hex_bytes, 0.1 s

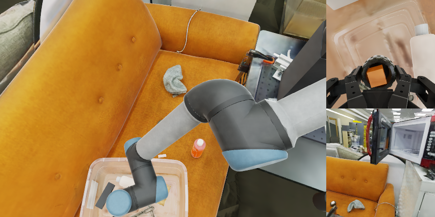R -161 1058 76, -9 99 5, 44 0 90, 57. Camera 1102, 0 90 44, 100 0 0

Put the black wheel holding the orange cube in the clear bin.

7FF7FE81680080080090D
